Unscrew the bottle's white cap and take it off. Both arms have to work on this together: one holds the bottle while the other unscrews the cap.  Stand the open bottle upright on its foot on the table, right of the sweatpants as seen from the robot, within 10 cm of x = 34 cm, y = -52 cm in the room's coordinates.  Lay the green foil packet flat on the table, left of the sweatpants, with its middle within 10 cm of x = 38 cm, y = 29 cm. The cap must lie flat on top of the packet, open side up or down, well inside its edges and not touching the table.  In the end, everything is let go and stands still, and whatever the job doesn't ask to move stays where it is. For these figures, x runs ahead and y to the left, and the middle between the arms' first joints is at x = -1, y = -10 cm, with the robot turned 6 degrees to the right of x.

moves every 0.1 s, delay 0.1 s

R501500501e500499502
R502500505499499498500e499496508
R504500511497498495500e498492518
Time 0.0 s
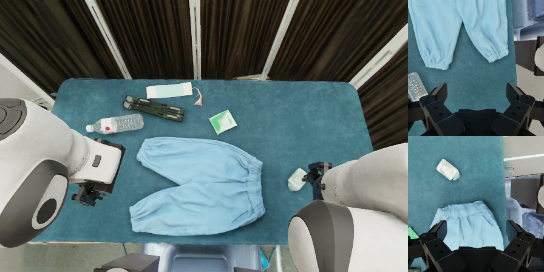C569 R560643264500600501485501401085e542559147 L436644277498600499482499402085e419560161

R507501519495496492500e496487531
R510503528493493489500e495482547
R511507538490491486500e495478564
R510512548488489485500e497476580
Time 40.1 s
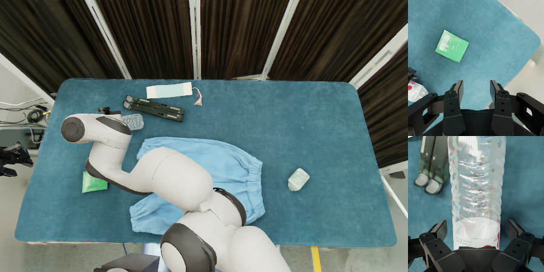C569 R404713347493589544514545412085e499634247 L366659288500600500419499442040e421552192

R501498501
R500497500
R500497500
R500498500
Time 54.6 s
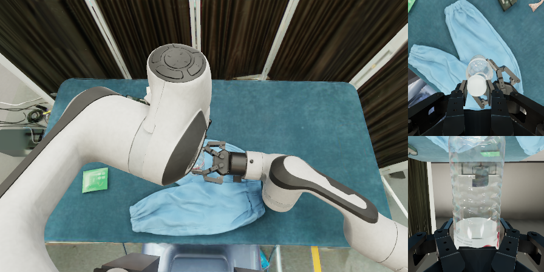C569 R488673298401500510490500401059e624642209 L489640297498600501572501570028e443554188

L505492503498499497490
L505495502
L505498501
L504501500
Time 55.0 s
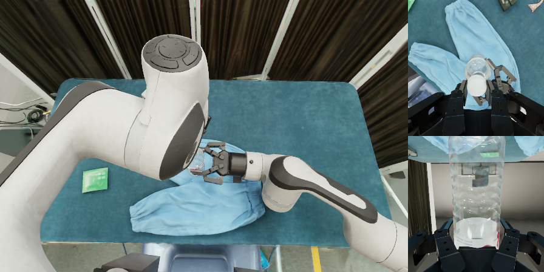C569 R488674298401500510490500401059e624642209 L489638298500600500570500571028e443554188

L503503500
L502503500
L501502501
L500502501
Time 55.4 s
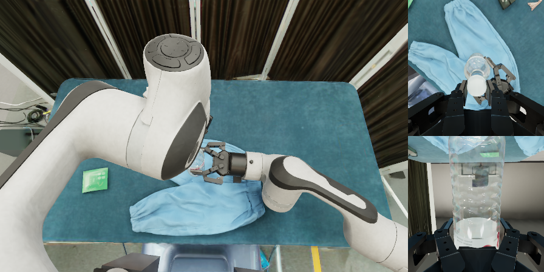C569 R488674298401500510490500401059e624642209 L490638298500600500571500571028e443554188

L500502501
hold
hold
hold
hold
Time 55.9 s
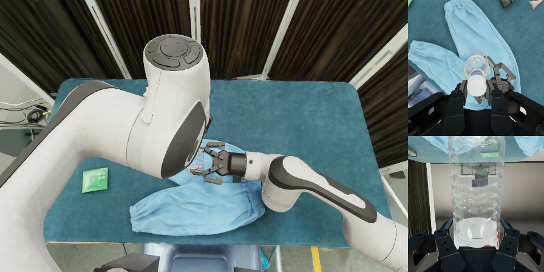C569 R488674298400500510490500400059e624642209 L490639298500600499571501571028e443554189

hold
hold
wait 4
R502501499 L485500499
R504501498 L471501498
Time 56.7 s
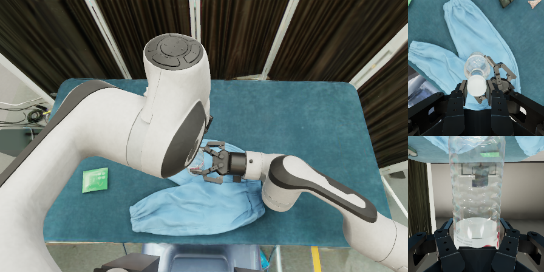C569 R488674298401500510490500401059e624642209 L490638298500600499571500570028e443554189

R512501496e504485493 L458505497
R520501493e506479487 L449510492
R526501490 L449512488
R537501485 L451517486502499502490
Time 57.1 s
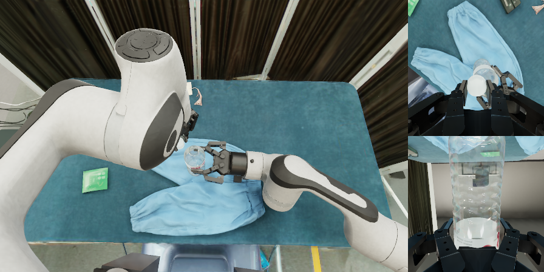C569 R490673299401499511489498401059e625641207 L478640300502600497572501570028e442554188

R544501481 L453520486503499502490
R549502477e511460459 L454524487504499502490
R539503477e508462467 L464519488504499502490
R538505474 L464521489504498501490
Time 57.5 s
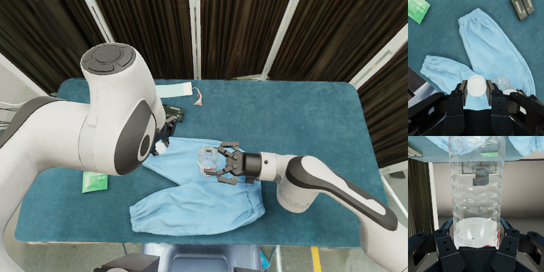C569 R503672297401498511489499401059e627636199 L466646298501600497572502570028e442554185

R538506472 L463522490504499501490
R542505470 L459526490503499501490
R536505474 L464522491503499501490
R539504473 L463523490503499501490
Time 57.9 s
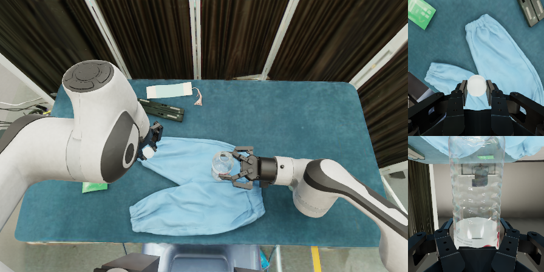C569 R514673293401500510490498401059e629629190 L456653297501600497572501570028e442554184

R540504472 L462524491503499501490
R543504471 L459527491503499502490
R535505474 L465522491503499502490
R538505475 L464523491502499502490
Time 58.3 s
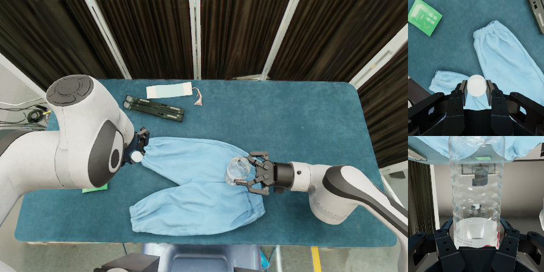C569 R525672288401499511489498401059e629625181 L446660296501600498571501570028e441554185

R539506475 L463524491
R544506474502498498490 L459528492
R538507477502498498490 L465524493
R540507477 L463527493
